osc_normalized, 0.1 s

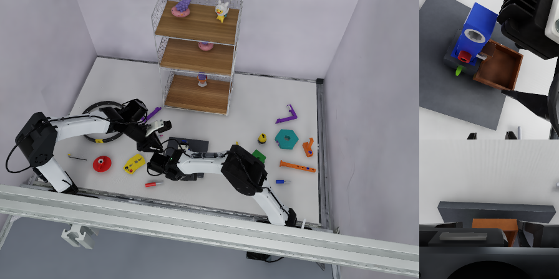R 188 -1 43, 51 -2 -86, -3 100 -4, 76. L 224 96 118, -2 -65 -76, -89 -33 32, 21. Camera -390 -180 1202, 53 7 -84, 15 -99 1

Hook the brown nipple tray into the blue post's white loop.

[-0.024, -0.020, 0.073, -0.027, -0.015, -0.008, -0.56, 0.000, 0.000, 0.000, 0.000, 0.000, 0.000, 0.56]
